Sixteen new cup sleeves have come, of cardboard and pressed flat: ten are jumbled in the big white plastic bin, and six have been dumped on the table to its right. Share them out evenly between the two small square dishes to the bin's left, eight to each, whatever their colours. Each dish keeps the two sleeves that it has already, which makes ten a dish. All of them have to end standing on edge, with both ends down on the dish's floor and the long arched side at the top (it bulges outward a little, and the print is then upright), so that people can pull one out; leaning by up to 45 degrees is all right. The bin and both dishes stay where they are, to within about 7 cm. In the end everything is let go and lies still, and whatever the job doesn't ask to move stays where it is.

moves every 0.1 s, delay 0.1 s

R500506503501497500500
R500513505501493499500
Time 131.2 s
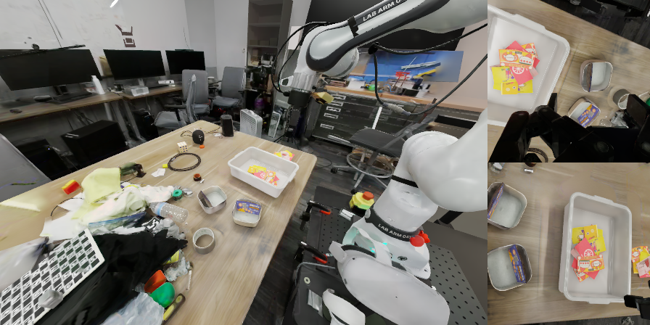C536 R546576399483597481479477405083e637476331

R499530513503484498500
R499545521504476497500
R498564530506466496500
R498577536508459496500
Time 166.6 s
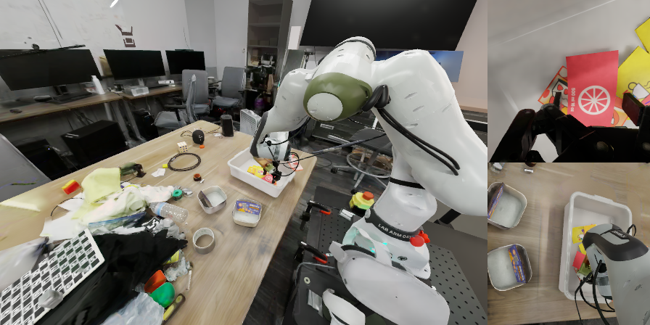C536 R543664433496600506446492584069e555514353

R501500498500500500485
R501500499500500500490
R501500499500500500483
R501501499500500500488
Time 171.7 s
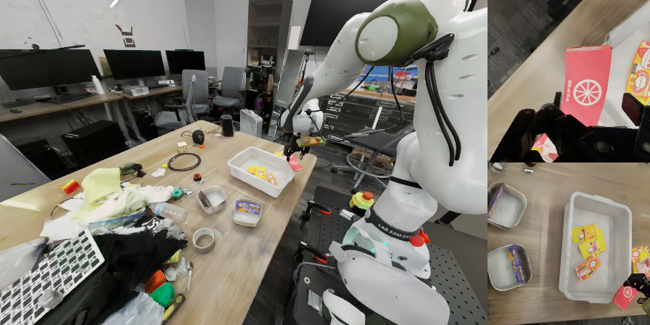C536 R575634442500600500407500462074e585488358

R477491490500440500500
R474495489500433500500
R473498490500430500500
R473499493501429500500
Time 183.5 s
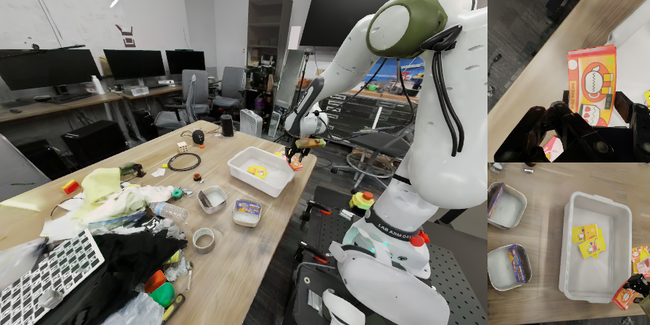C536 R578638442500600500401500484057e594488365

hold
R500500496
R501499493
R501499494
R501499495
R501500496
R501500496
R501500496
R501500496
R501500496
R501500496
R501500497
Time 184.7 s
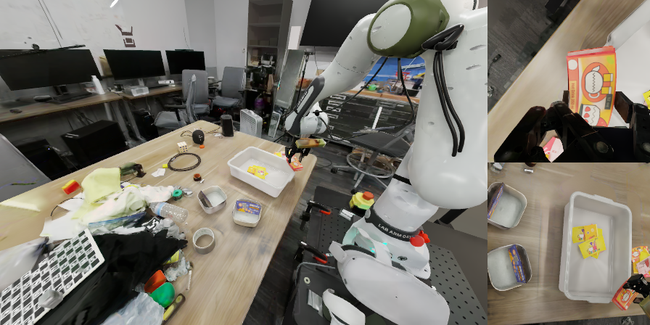C536 R578638442500600499401500484057e594488365

hold
hold
hold
hold
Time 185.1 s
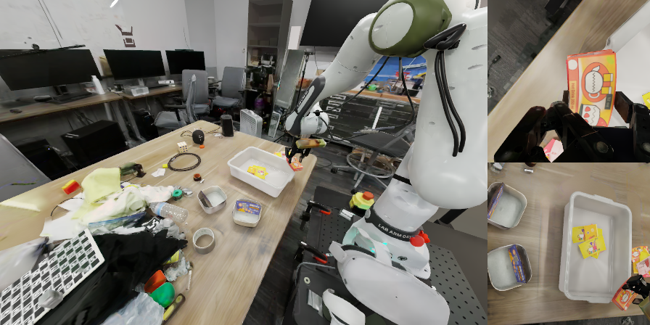C536 R578638441500600499401500484057e594487364

R501500502
R502500502
R502500502
R502500502
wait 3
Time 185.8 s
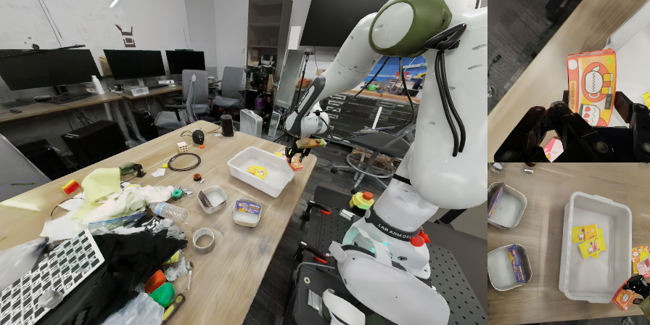C536 R578637441500600499401500484057e594487364

hold
hold
R500500500500500500517
R500500500500500500517
R499496500500500500517
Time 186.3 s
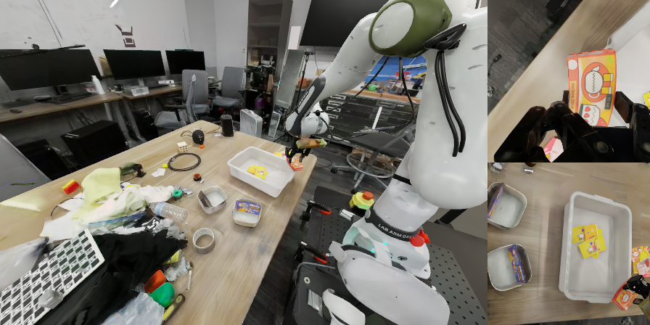C536 R578637441500600500401500484066e594487364

R498493500500501500508
R487487501500502500500
R476483502500504501500
R456483504499507501500
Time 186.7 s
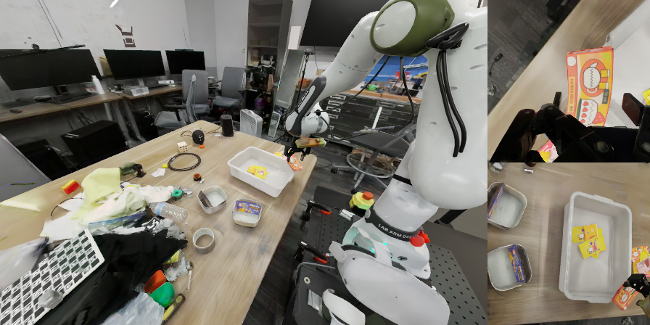C536 R575635442500600502401501487074e593487363

R440485506498510501500
R427493510498512500500
R420502513498514499500
R422518514498514498500
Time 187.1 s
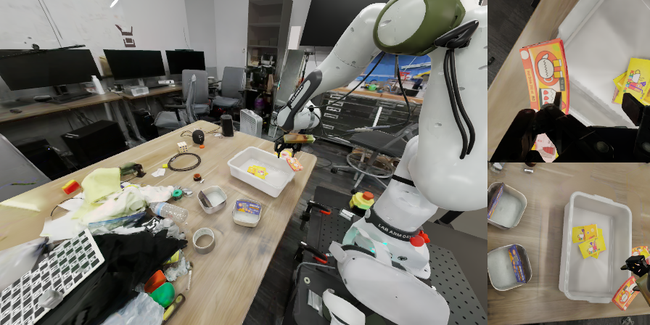C536 R554630443499600502400499499074e588489361

R426532515497514498500
R439543514497513498500
R450549513497512499500
R464543511497509499500
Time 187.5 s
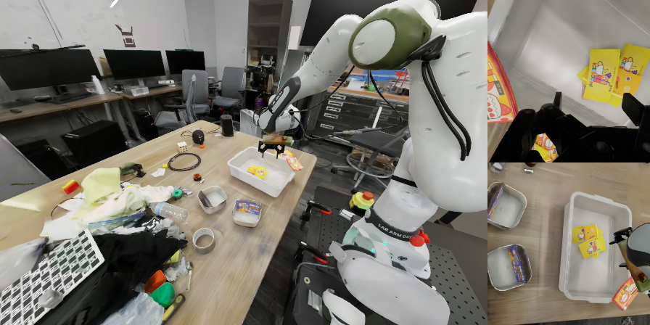C536 R537639445500600503401500511074e578496363

R473535509497507500500
R482523507497505501500
R487513505497503501500
R490508503497502501500
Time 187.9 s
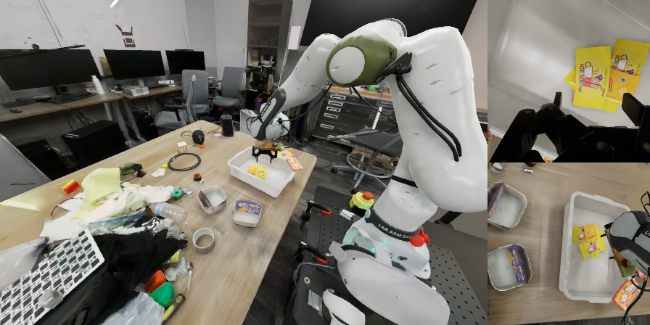C536 R533644447502600503401501515074e572502366

R492506501497502502500
R493506500496501502500
R494506499496501501500
R494506500497500501500
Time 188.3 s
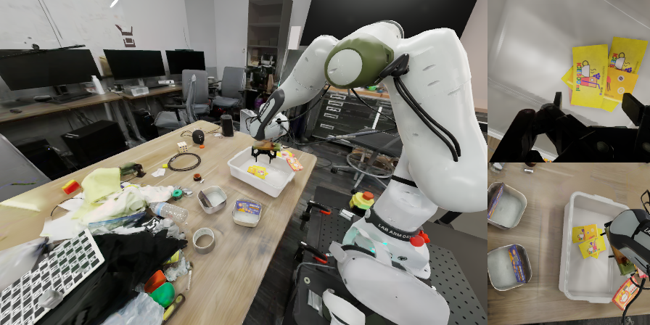C536 R532644447501600502401501516074e571503366

R496505501
R498504501
hold
hold
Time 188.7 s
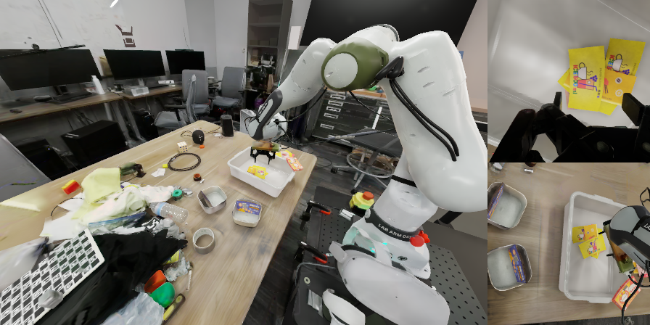C536 R531646447500600500401500516074e571504367

hold
R500498499
R500498498
R500498498
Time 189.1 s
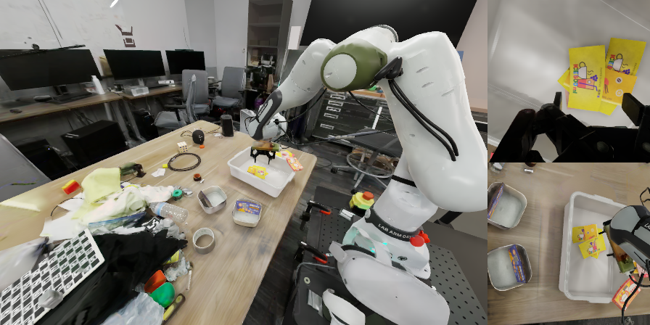C536 R531646447500600500401500515074e571505368

R500498498
R500498498
R500498499
R500498499
R500502499
R500507499500500501500
R500518499500500503500
R500530500501500504500
R502541502502500505500
R503548504503501505500
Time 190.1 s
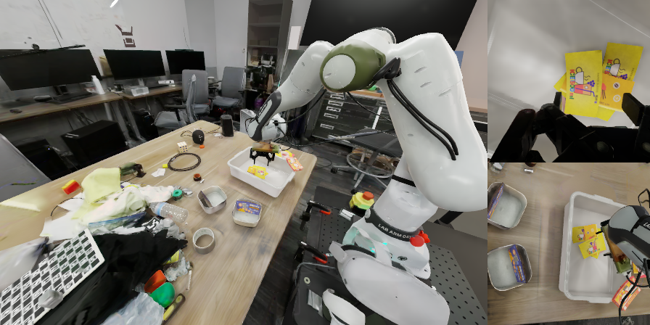C536 R530652446495600499401496516074e570508370

R503543504503501504500
R503536505503500503500
R501524506
R498515507
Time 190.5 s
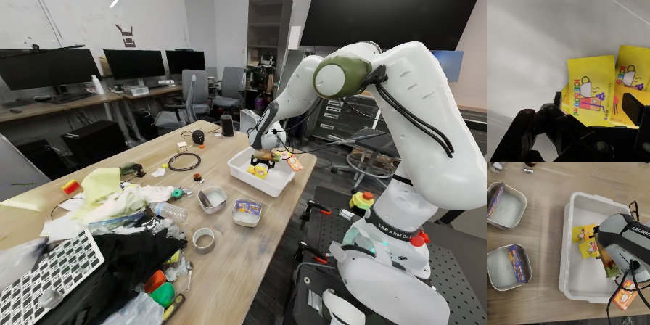C536 R531662445493600499401493516074e569512374

R497509508
R498506508
R499506508
R500506507
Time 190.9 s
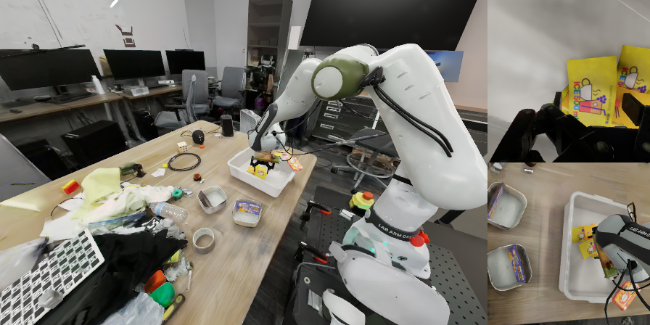C536 R531662446492600500402492516074e569513375

R500507507
R500506506
R500505504
R499503502
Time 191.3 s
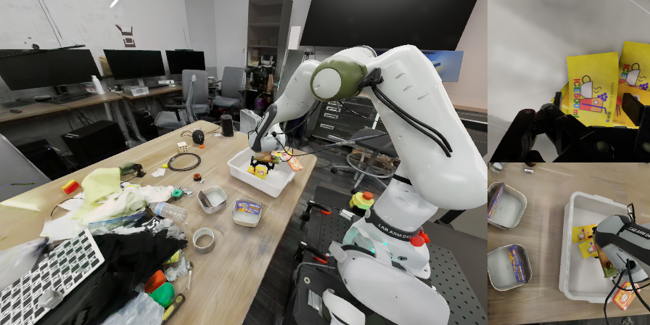C536 R531664447492600501402492516074e569514376

hold
hold
hold
hold
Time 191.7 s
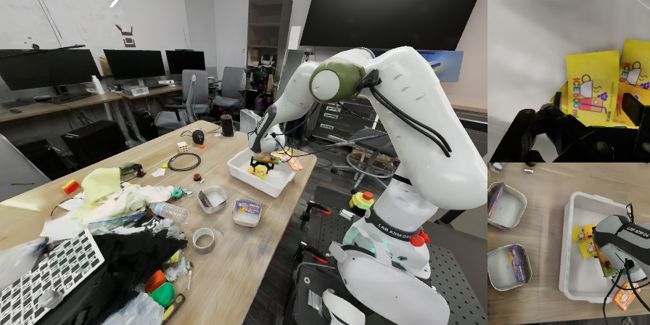C536 R530664447492600502402492515074e569515376

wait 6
R501499499499500499492
R501499499499500499492
R501499499499500499485
R501500497499500499491
